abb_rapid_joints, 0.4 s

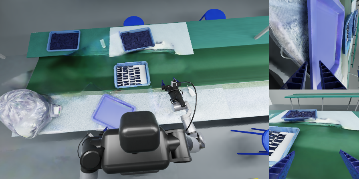R joints 1 -38 7 -96 -35 9 -89, 495 -339 152, 95 13 -28, 14 -99 1, 103. L joints 58 19 -4 -112 118 23 122, 122 245 42, 76 -22 -61, 54 -29 79, 30. Camera 66 -11 1273, 31 -2 -95, -8 -100 -1
T_ROB_R: MoveAbsJ [0.5,-37.9,7.1,-95.6,-34.9,8.6,-88.9], vmax, fine, tool0;
T_ROB_R: g_MoveTo 103.4;
T_ROB_L: MoveAbsJ [58.2,19.5,-4.2,-111.9,118.4,23.1,122.2], vmax, fine, tool0;
T_ROB_L: g_MoveTo 29.9;

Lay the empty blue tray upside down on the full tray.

T_ROB_L: MoveAbsJ [56.1,19.8,-5.2,-110.7,117.7,21.9,121.4], vmax, fine, tool0;
T_ROB_L: g_MoveTo 31.3;
